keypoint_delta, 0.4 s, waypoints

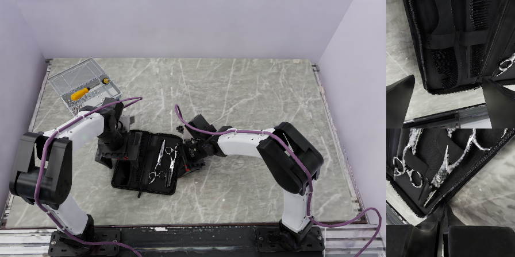R -12 942 386, -60 80 -2, 74 57 36, 0. L -197 919 406, 19 98 4, 98 -19 -8, 88. Camera 960, 3 86 51, 100 -4 0

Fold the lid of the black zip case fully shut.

R502500501500502500501502499 L503492494503501509493499509
